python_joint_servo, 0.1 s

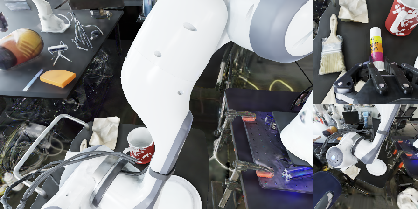R joints 21 60 5 -88 -49 120 -32, 586 129 31, 4 -65 -76, -100 -5 -1, 30. Camera 396 461 669, 9 -74 -66, -99 -12 0
arm.servo_j([0.359, 1.053, 0.089, -1.539, -0.863, 2.089, -0.563])
arm.gripper.move(0.030)

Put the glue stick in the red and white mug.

arm.servo_j([0.181, 0.830, 0.180, -1.755, -0.799, 2.259, -0.696])
arm.gripper.move(0.000)
